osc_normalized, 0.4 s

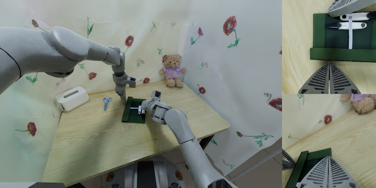R 479 -11 18, 79 17 -59, -8 -92 -37, 0. L 501 143 16, 6 -1 -100, -99 9 -6, 0. Base. Camera -115 24 578, 78 -1 -62, -1 -100 -1

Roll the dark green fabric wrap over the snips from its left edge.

[0.000, 0.000, 0.000, 0.000, 0.000, 0.000, 1.00, -0.010, -0.009, -0.015, -0.001, 0.004, -0.003, 1.00, 0.000, 0.000, 0.000]
